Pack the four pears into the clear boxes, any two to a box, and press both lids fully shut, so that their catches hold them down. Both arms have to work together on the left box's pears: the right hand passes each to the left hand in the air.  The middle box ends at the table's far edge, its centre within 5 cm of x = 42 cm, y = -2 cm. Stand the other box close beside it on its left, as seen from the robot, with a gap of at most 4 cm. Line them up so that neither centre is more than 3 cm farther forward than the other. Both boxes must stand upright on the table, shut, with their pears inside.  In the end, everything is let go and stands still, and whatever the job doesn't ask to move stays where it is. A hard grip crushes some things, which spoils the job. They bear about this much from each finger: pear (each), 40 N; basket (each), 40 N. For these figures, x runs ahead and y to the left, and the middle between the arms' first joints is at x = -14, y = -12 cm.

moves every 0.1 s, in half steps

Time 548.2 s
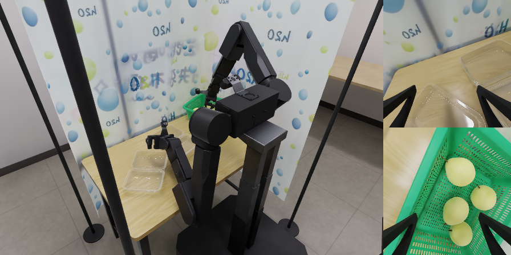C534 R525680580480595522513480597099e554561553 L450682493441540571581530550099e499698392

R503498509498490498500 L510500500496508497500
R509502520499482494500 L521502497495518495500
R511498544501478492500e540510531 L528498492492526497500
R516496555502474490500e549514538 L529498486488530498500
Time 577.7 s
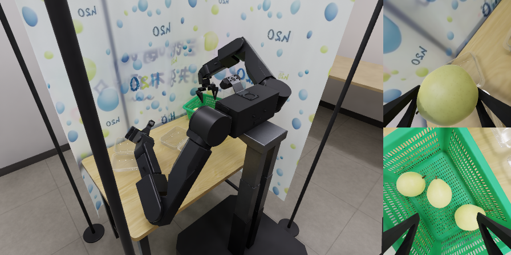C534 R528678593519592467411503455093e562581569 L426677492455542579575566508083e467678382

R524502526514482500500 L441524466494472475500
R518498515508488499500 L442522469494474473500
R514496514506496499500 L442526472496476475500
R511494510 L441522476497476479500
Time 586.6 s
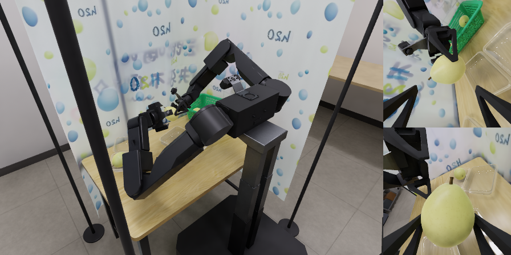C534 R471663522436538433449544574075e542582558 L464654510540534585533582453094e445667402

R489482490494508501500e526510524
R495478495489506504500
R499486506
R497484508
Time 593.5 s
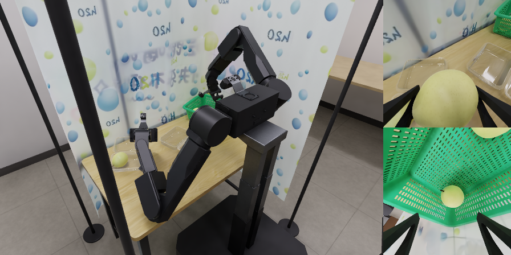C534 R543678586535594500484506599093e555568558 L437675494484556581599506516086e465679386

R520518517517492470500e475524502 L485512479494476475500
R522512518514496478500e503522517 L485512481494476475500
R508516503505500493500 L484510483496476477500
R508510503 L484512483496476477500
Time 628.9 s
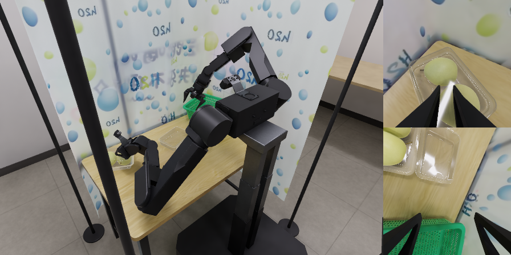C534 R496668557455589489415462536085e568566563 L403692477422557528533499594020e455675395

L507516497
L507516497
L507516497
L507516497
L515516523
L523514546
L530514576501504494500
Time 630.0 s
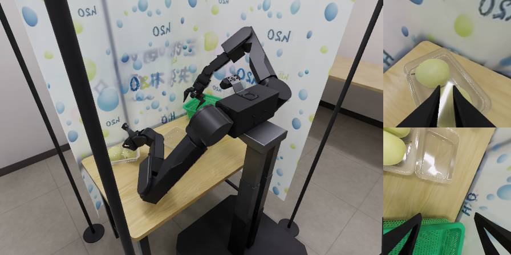C534 R496667557455589489415461536085e568566563 L409691494422556527532499595020e453679413

L532514578499504496500
L532514580499504496500
L532514578497502495500
L530514576497502495500
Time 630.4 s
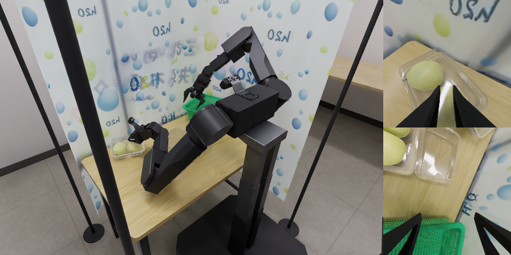C534 R496667557455589489415461536085e568566563 L413691508422556527532498595020e454681427

L532514578497504495500e521514574
L530514576e525512575
L523514556499502494500
L516514539
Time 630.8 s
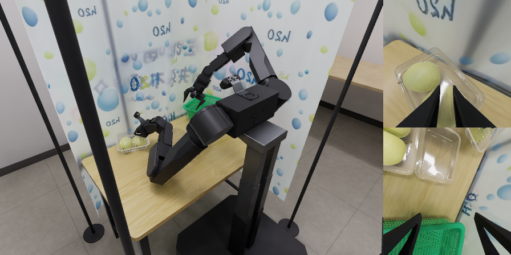C534 R496667557455589489415461536085e568566563 L418691521423557528533498594020e457683439

L512514528
L509514520
L508514511
L506488503
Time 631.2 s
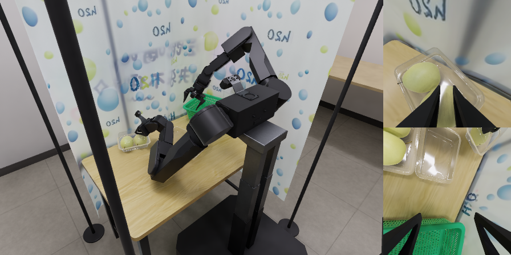C534 R496667557455589489415461536085e568566563 L419691524423557528533498595020e458682442

L506462503
L506442503500512502500
L500422502505518507500
L499426496507526507507
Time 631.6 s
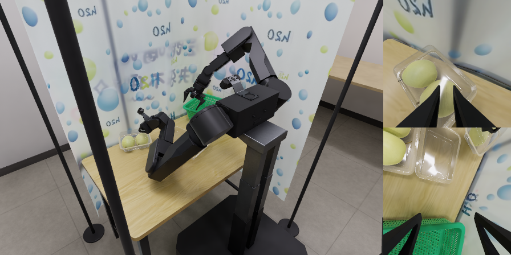C534 R496667557455589489415461536085e568566563 L425689525429563533542500591021e455680442

L499436496509532507507
L503444494509534509509
L509458491507536507505
L508468485507536507507
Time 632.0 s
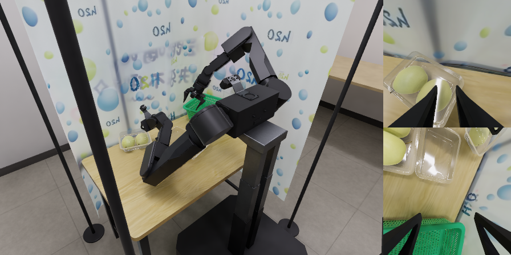C534 R496667557455589489415461536085e568566563 L430685527441562552566499575030e451678433

L506464485507534507505
L506462485507534507507
L506460489507534507505
L504462486505534507507
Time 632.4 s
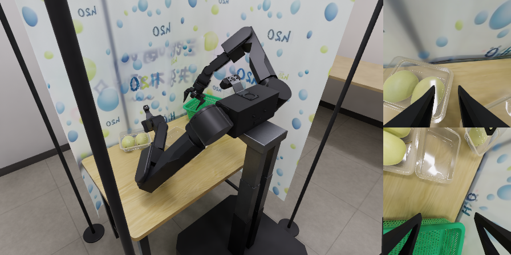C534 R496667557455589489415461536085e568566563 L435684527459561568584498554038e449676423

L504464488507534507505
L504462488507532507507e484472451
L506468487505534507505
L506468491505534507507
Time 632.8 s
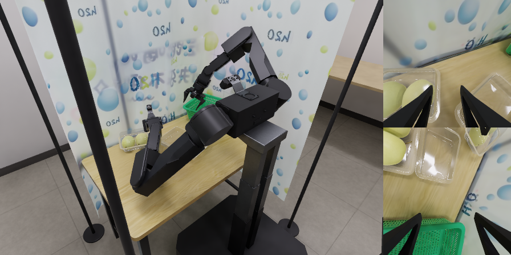C534 R496667557455589489415461536085e568566563 L442683528480559578596497527045e446672415

L498470488503532509505
L497466491505532507507
L493464495505532507505
L490462496507532509507
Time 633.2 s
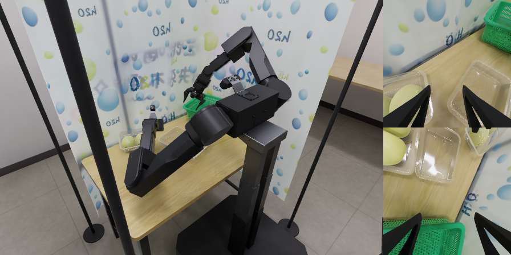C534 R496667557455589489415461536085e568566563 L449682527503558581600496498053e443666411

L490464496505530509505
L497472495503532507507
L498470498505532507505
L492470499503530507507
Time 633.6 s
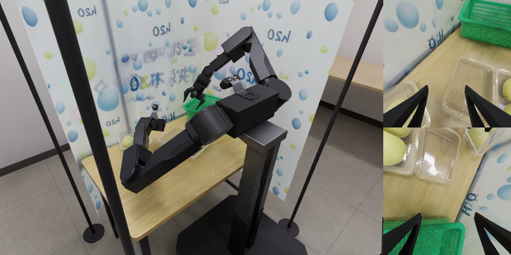C534 R496667557455589489415461536085e568566563 L454681527525557578596497471060e439661412

L494472497503532507505
L490472498506522503505
L488474496505514497500e491486505
L491480491504502486500
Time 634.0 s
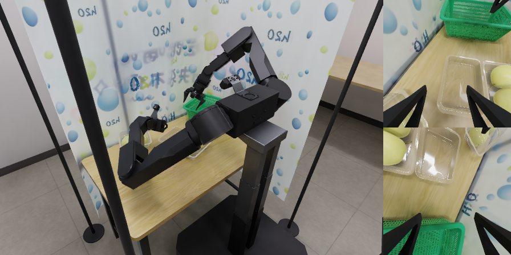C534 R496667557455589489415461536085e568566563 L457680525540556572589494455065e438659414

L485480492507488481500
L490486486505484479500
L495492481503482478500
L492484485504486485500
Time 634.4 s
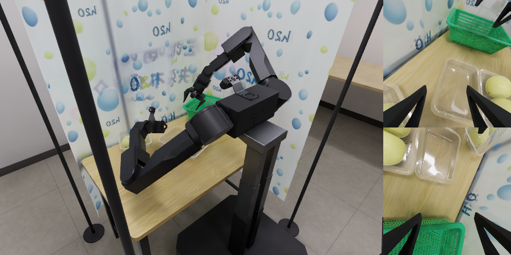C534 R496667557455589489415461536085e568566563 L457682524542548577591477465065e440662410

L493478481506486485500
L487476482507482483500
L491482478504486486500
L492480487502494498500
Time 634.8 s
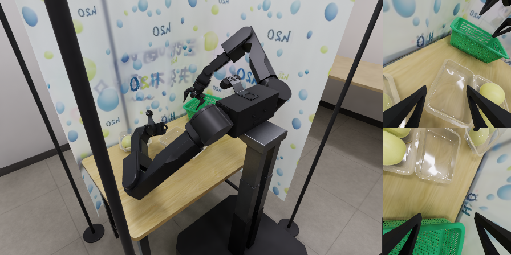C534 R496667557455589489415461536085e568566563 L457683522540542581590465474065e443665406

L491470493505498505500
L486468496505500505500
L485472496505500507500
L483472495505498507500
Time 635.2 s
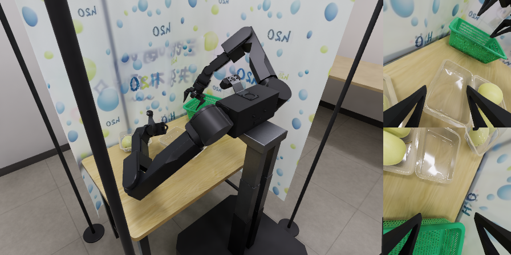C534 R496667557455589489415461536085e568566563 L458683522540541582590465473065e443665406

L485472496503498507500
L488476496503498505500
L495482503
L498490502
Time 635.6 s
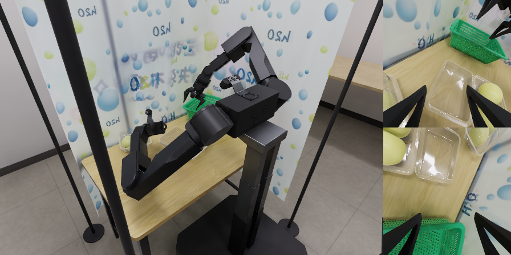C534 R496667557455589489415461536085e568566563 L456680521539541582591467474065e442663405

L498494502
L498496500
hold
hold
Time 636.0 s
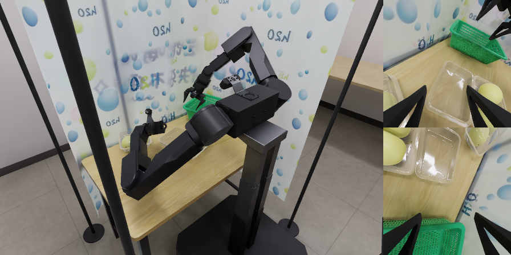C534 R496667557455589489415461536085e568566563 L456680521539541582591467474065e442663404

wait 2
L498504498501496492500
L499508494501490484500
L500520486500484476500
L509534479498484471500
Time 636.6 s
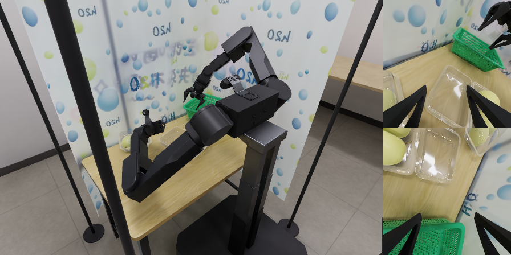C534 R496667557455589489415461536085e568566563 L455679521535535587588457481065e444665402

L510536477497482469500
L507528479499480469500
L509526479499482469500
L511530480499482467500
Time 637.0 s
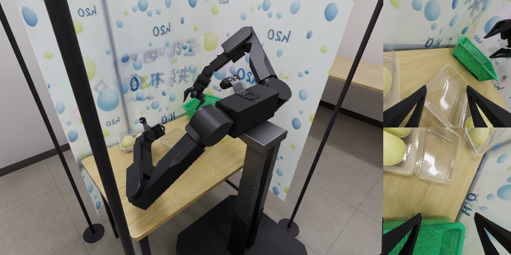C534 R496667557455589489415461536085e568566563 L454683517529528592579439494065e449668396

L511528482501480468500
L513530482501482468500
L517528484501482466500
L516528488501480466500
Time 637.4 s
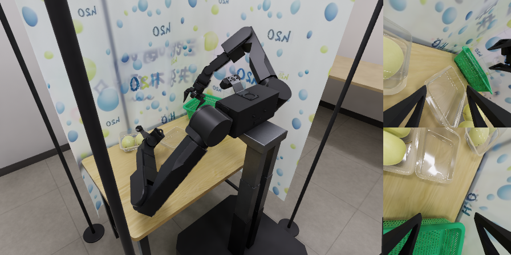C534 R496667557455589489415461536085e568566563 L452687514519522596565424505065e454671391

L520526489501482466500
L520528487501482466500
L516526486503482466500e551540484
L518528487504482464500e555540484
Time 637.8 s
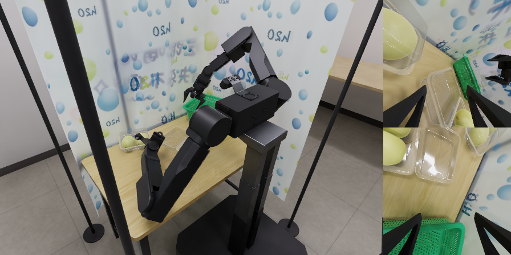C534 R496667557455589489415461536085e568566563 L452691511509518598546412512065e460676387

L516526488503480466500
L516524488500484472500
L515518492501488478500
L515516494503490478500
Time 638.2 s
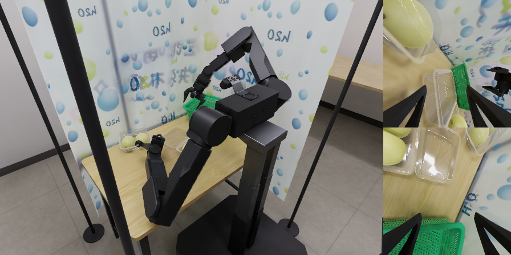C534 R496667557455589489415461536085e568566563 L452694509501516599530406515065e466680385

L515518492502488476500
L513520492501490480500
L519516495503494484500
L513516496500492486500
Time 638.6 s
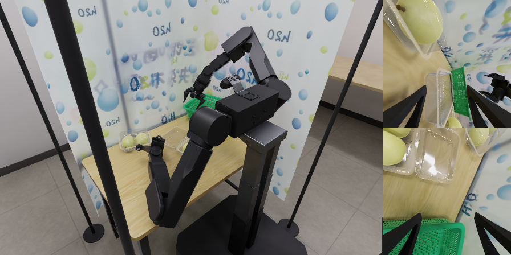C534 R496667557455589489415461536085e568566563 L452695507496516599520403516065e470681384

L515512496502496488500
L516510499501500492500
L514510500501500494500
L514508500501500494500
L514510500501500494500
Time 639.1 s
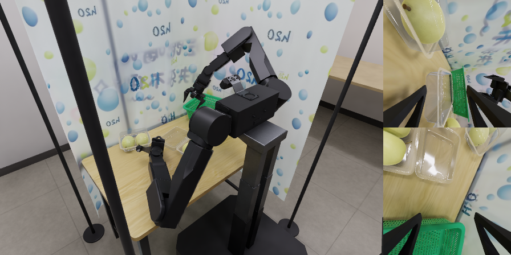C534 R496667557455589489415461536085e568566563 L453696507495515599518403516065e471682384

L514508500501500494500
L510510500
L506504501
hold
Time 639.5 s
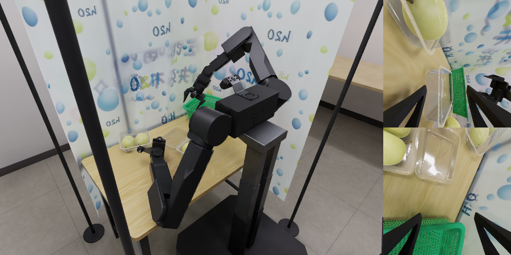C534 R496667557455589489415461536085e568566563 L454697507495515599516403516065e472683384

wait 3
L503504517
L507504535
L506502550
L495498554
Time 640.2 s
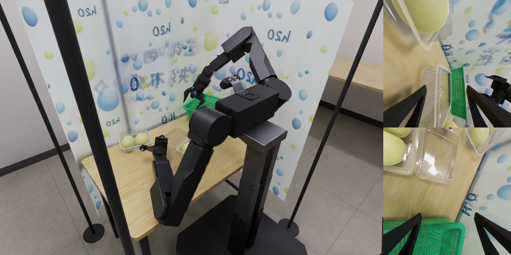C534 R496667557455589489415461536085e568566563 L457697513496515599514402515065e473686389

L490502539
L490506527
L490496513509500497500
L489484506517500493500
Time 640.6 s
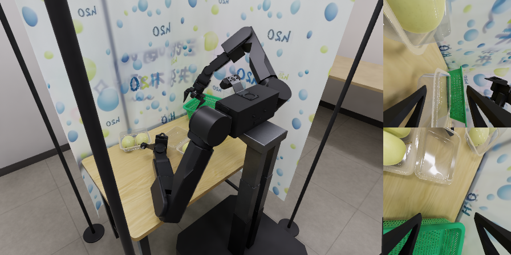C534 R496667557455589489415461536085e568566563 L457696517497510599513401510065e472688393

L492480501519502495500
L492476497520506503500
L499482492514512516500
L503486492510514526500
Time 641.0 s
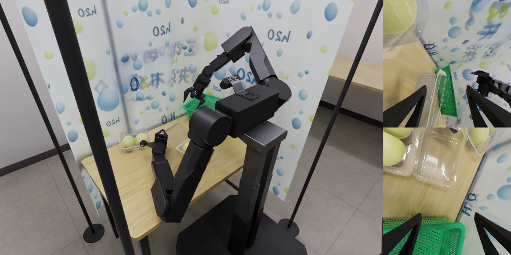C534 R496667557455589489415461536085e568566563 L458689517505494600518402494065e473689394

L506482491509516534500e486490496
L502482490507516535500
L500478488508514536500
L498476488508514538500
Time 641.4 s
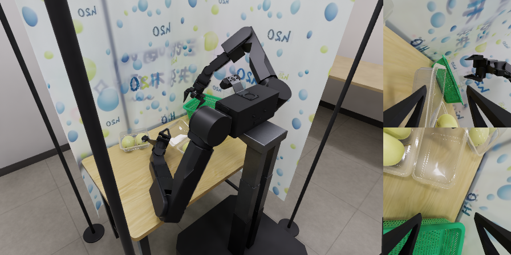C534 R496667557455589489415461536085e568566563 L463685515519488598537409482065e472688393

L500478488508516538500
L502480488510516538500
L504484486508514538500
L506486487508514538500
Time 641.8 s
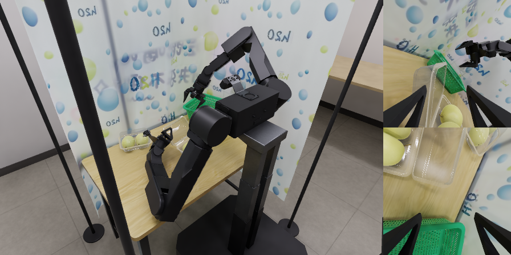C534 R496667557455589489415461536085e568566563 L467680512533485593555423468065e469685393

L510484485508510540500
L508486487508506542500
L515482482510504540500
L519482481510500542500
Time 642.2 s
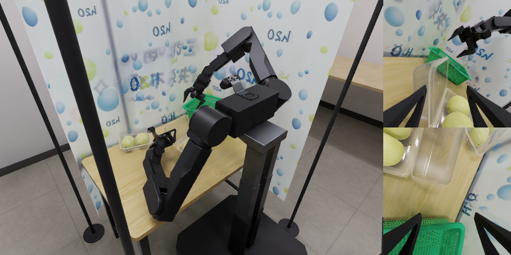C534 R496667557455589489415461536085e568566563 L472679510540490591573443462065e468684392

L524482479512498540500
L526488476510498538500
L526492478510498538500
L529492480512500540500
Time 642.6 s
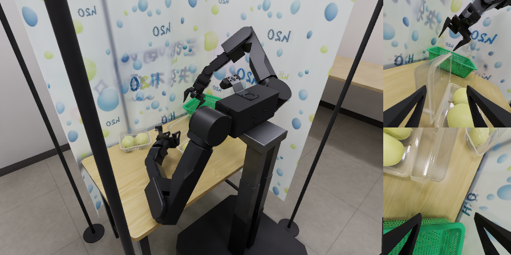C534 R496667557455589489415461536085e568566563 L477678505541496591586469460065e471684388

L531494481512498538500
L533494483512498536500e543518487
L540502476509500534500
L541508472507498532500
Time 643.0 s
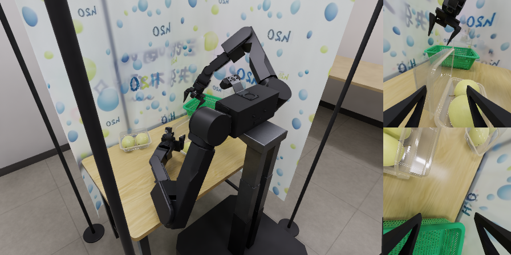C534 R496667557455589489415461536085e568566563 L484680501540501591591496460065e479687384

L548522465500500528500
L552532464494502523500
L539524474496502515500
L525518482498500510500
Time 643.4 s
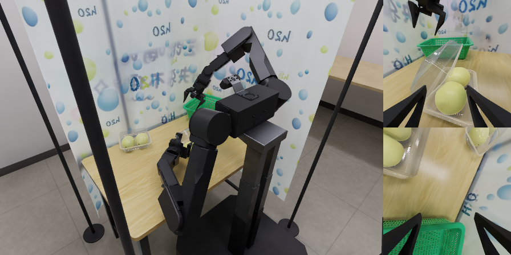C534 R496667557455589489415461536085e568566563 L492686495540509591591508459065e487687378

L518520487498500512500
L502512474497500508500
L484502461
L474482461491502507500
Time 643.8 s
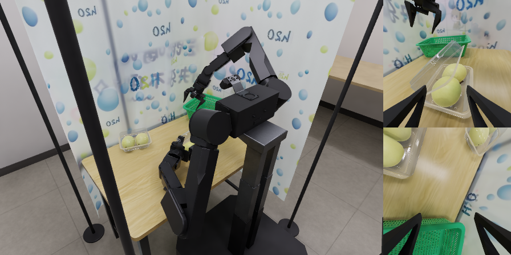C534 R496667557455589489415461536085e568566563 L493687490540511591591509459065e489685374

L473470465482506509500
L486442488479510517500
L495426507473512518500
L511422532476518521494
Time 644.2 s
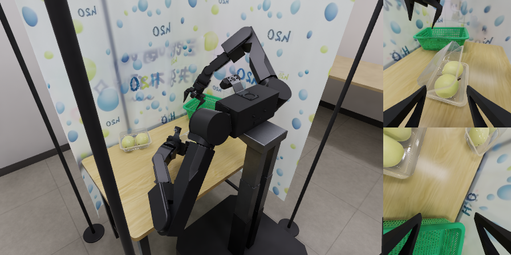C534 R496667557455589489415461536085e568566563 L490677489543530585589504454064e474676374

L517436543478516521494
L525464557481514515489
L523482558486512514489
L519490558491510507489
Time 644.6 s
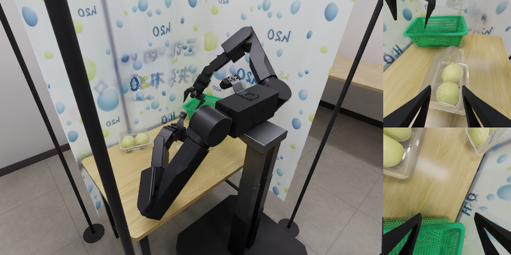C534 R496667557455589489415461536085e568566563 L495671499546547576584504446048e458676391

L514492539496506501489
L503498533493502503489
L499502530491502505489
L502494537497502504489
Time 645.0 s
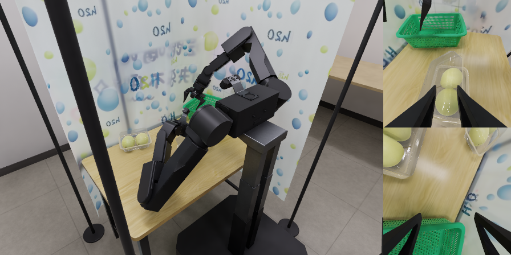C534 R496667557455589489415461536085e568566563 L498671504548551572582503443031e456678401

L501498531497500504489
L500502524495500503492
L496500524
L494498523497500504500
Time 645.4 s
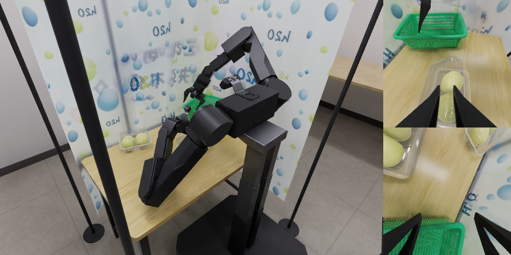C534 R496667557455589489415461536085e568566563 L499671508548553570582502442021e455680408

L495500521495500503500
L496498524497500504500
L495498517
L494498509
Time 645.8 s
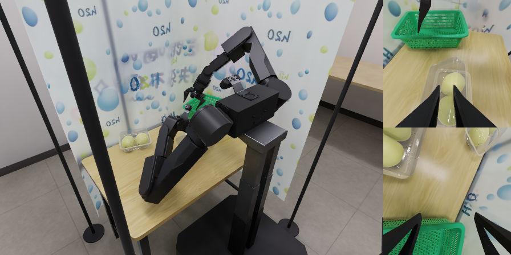C534 R496667557455589489415461536085e568566563 L500671510548555568581501442021e455680411

L491498507
L491498507
L491498507
L491498507
L493500505
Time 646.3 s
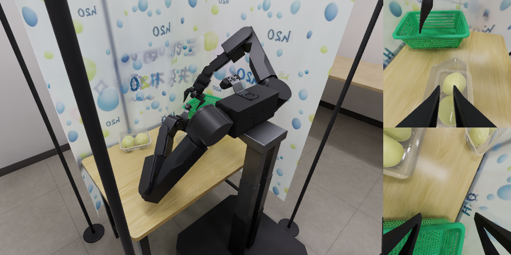C534 R496667557455589489415461536085e568566563 L499671511548555569582501442021e454680412

L496502501
hold
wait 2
L506512503501506508500
L515524504504512515500
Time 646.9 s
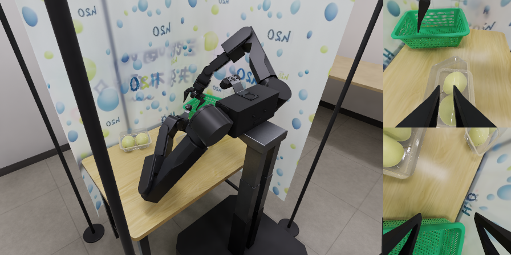C534 R496667557455589489415461536085e568566563 L500673511547557568580505440021e454680412

L522534501507518519500
L529538496511522522500
L528540490515522523500
L527538484515522521500
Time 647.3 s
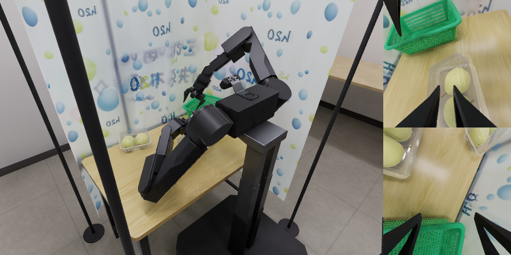C534 R496667557455589489415461536085e568566563 L503679511546558567567527430021e454680413

L525544480513520518500
L521546481511518518500
L515534484505512509500
L510526489505508507500
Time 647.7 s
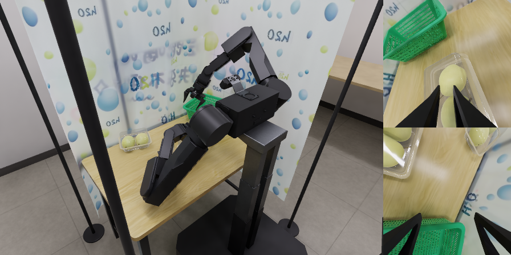C534 R496667557455589489415461536085e568566563 L506685509547558566554541426021e456681410

L507528491505508509500
L512526488503508505500
L507520493503504505500
L507520493500502502500
